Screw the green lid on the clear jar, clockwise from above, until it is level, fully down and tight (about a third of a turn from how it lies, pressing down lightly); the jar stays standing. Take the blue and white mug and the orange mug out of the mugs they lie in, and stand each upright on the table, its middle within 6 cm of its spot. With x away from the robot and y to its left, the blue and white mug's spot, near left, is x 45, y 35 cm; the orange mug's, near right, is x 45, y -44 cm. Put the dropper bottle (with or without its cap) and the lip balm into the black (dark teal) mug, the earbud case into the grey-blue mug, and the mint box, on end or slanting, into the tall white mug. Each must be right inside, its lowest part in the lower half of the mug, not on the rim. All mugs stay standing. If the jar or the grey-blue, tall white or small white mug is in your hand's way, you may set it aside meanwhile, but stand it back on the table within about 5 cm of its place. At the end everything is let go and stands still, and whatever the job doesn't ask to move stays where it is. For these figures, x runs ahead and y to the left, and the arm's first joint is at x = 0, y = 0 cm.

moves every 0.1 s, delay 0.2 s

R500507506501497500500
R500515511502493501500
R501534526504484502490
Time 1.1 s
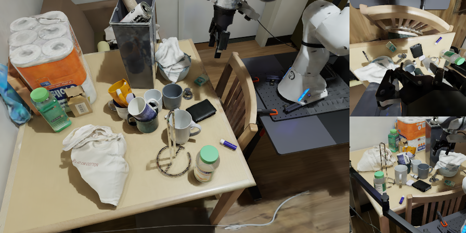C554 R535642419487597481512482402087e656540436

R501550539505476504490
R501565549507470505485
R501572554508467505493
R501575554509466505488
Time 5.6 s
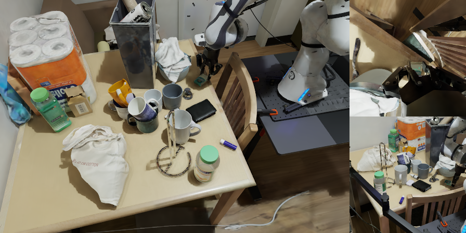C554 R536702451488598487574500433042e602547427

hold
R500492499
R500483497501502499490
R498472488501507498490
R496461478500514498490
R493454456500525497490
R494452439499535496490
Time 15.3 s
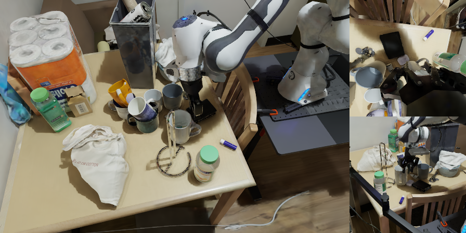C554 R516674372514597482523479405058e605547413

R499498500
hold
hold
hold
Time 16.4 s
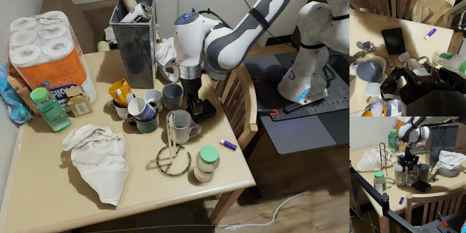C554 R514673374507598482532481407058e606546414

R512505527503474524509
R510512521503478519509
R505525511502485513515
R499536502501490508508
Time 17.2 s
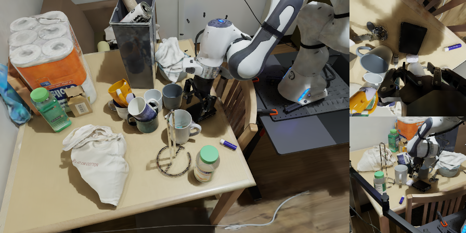C554 R517684383483597482564497423075e610544416

R486526497501497503500
R488514499501497503500
R490506500501497503500
R492502500500497503500
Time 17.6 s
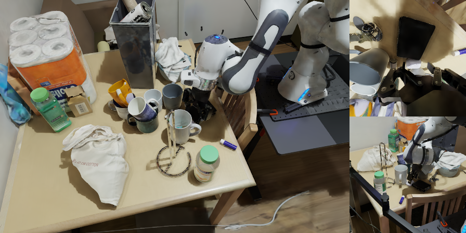C554 R516695382484597484565498424075e601549411

R493501500500497503500
R494502501501498503500
R495503501501498503500
R497503500
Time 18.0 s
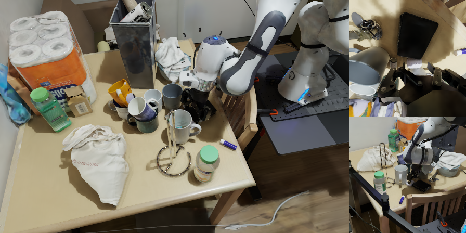C554 R514695381483597483565498424075e600550411

R499503500
hold
hold
hold
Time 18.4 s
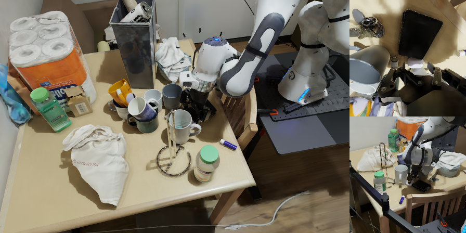C554 R514696382481597484567500425075e599551410

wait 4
R499503497500502500500
R497506495500503500500
R496512494500504500500
R495516493500504499500
R496518494500503499500
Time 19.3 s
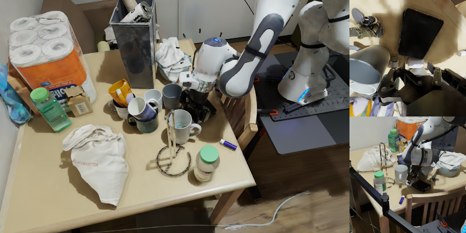C554 R513696381481597484566501425075e598551410

R495518495
R496513497
R496508498
R497504499
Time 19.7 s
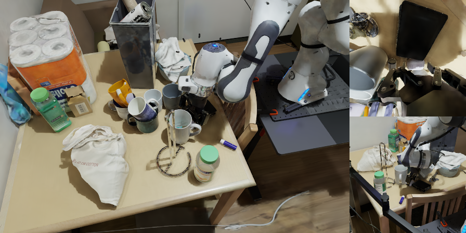C554 R513701380481597484565500424075e595553408

R498501499
hold
hold
R499501500500501500460
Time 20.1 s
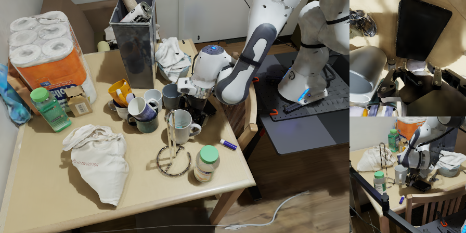C554 R512702379481597484565500424075e594555408

R499501500500501500460
R500501500500501500460
R500501500500501500460
R500501500500501500460
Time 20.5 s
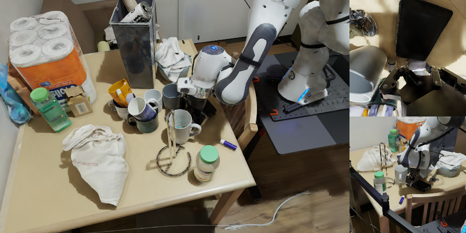C554 R512702379481597484565500424061e593555408

R500501500500501500460
R501501500500500500460
hold
hold
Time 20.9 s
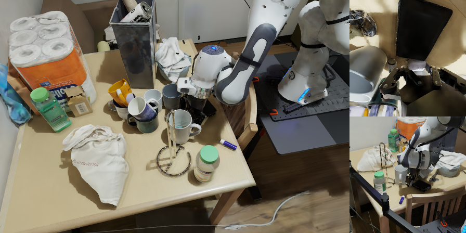C554 R511702379480597484564500423060e593555408

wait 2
R503493501
R504486503
R506476504
R509465506
R517464504500495499490
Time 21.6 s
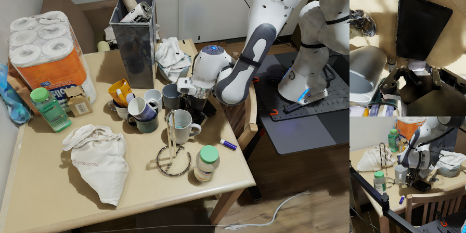C554 R511702379480597484564500423060e594554408

R526466501500491499490
R541475495500481499490
R553483492501472499490
R562488488500465499490
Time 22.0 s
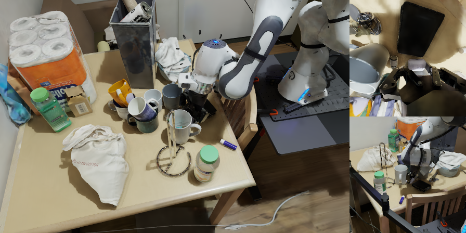C554 R513696380480597483566501425060e598551410

R565490488500462499490
R560491490499464499490
R554491492499467499490
R541495495499475499490
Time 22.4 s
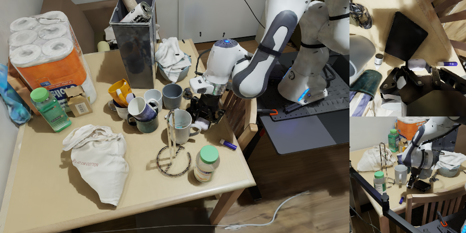C554 R528696375487597479586501449060e604548412

R531499498499481500490
R520505501499488500490
R512509502499492500490
R506511503499495500490
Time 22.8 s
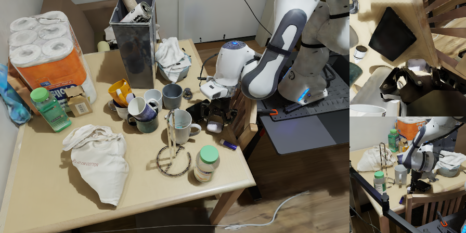C554 R539697372493597477596500471060e606546413

R502514503500497501490
R499510502
R497505500
R496500499
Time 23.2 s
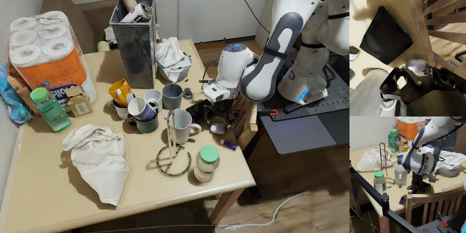C554 R542701373494597476597499474060e605547412

R497500500
R498500501
hold
hold
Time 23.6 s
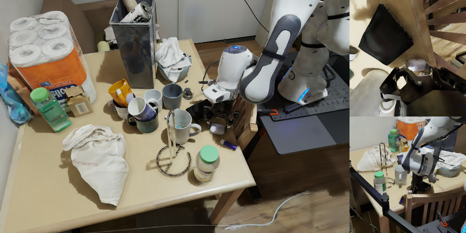C554 R541702373494597476597500475060e603548412

hold
hold
hold
R500500500500500499515
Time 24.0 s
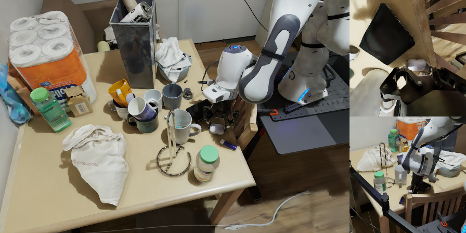C554 R541702373493597476597500476060e603548412

R500500500500500499515
R500500500500500499515
R500499500500500500509
hold
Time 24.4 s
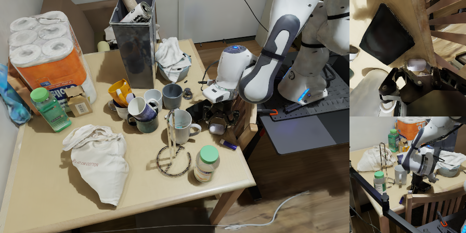C554 R541702373494597476597500476071e603548412

R500497500
R500498500
R500498500
R500498500
R500498500
R500498500
R501490502501504498500
R501481503502508497500
R503470503503514495500
R507461502503519493500
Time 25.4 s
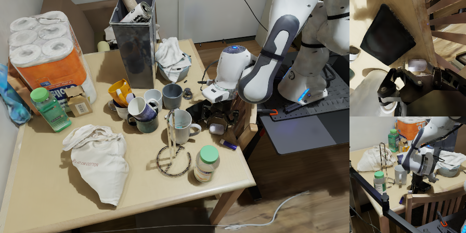C554 R540702374494597476597500474075e604548412

R510466501504524491500
R512474502505529490500
R511485502507537487495
R509494502509544485495
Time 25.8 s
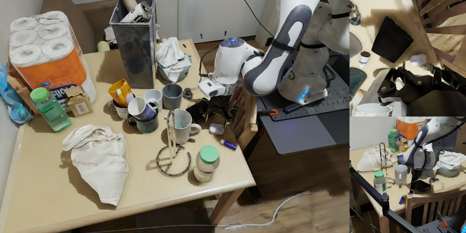C554 R538693374495598480590496457075e610545414

R505498500510549483500
R500499498511552483500
R497500496511553482489
R495503496512553482489
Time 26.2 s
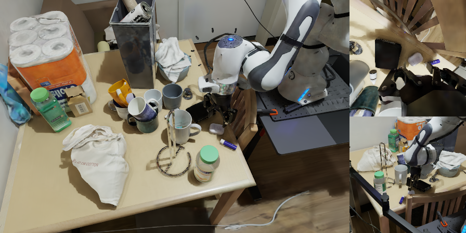C554 R540690374503599488563489423070e612543415

R495506496512552482492
R494507497513550482500
R495510497511541485500
R496512496509533488500
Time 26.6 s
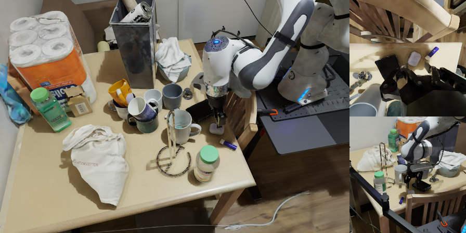C554 R539688373515598492513490401059e610545413

R498516495506522491500
R501520494504514494500
R502516494502508495500
R503512494501505496500
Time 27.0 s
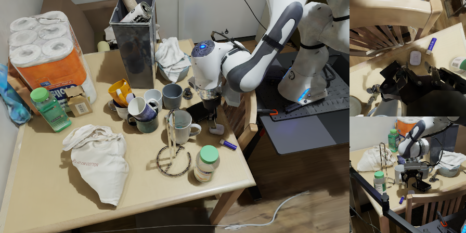C554 R537691373523597493482498402059e605547410

R502507494501504497500
R502504494501503498500
R503503495501503498500
R503503495501503498500
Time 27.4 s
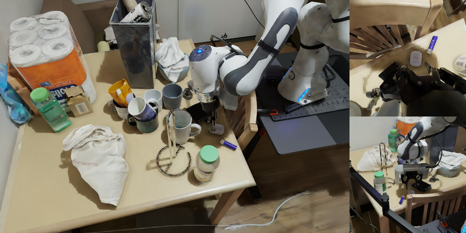C554 R537693373524597494478499402059e603549408

R503503496500502498500
R502503497
R501502499
hold
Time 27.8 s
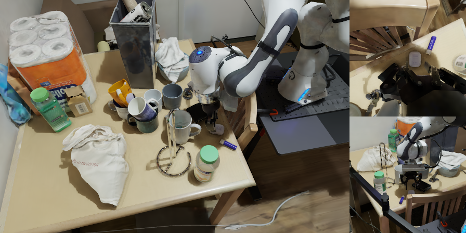C554 R537694372525597493476500403059e603549408

hold
hold
hold
hold
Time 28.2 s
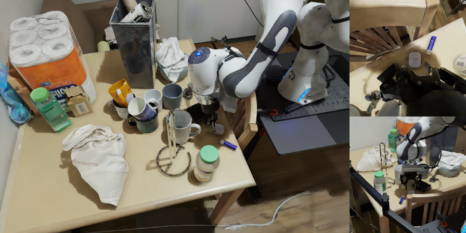C554 R537694372526596493476500403059e602550407

R500504500
R500508501
R500514501
R499518501500498500500
R497519500
R495519499
R495515499499498502500
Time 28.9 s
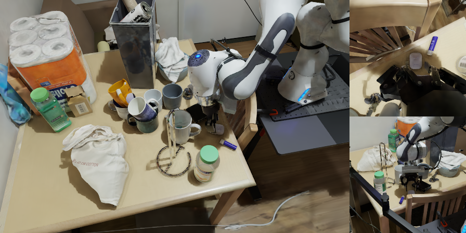C554 R538697372527596494475501403059e601551406

R495510498499498503500
R496506498499498503500
R496503497499498503500
R496502497499498502500
